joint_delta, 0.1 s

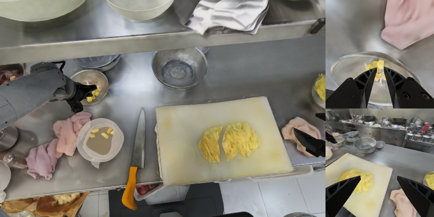R joints 11 56 -7 -129 55 31 49, 259 -411 227, 75 32 -58, 40 -92 1, 89. L joints 161 45 -128 -81 31 -28 -22, 539 294 41, 33 -9 -94, -14 98 -14, 28. Camera 110 29 773, 42 -5 -91, -12 -99 0

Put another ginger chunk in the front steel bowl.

L442465505450493476467502
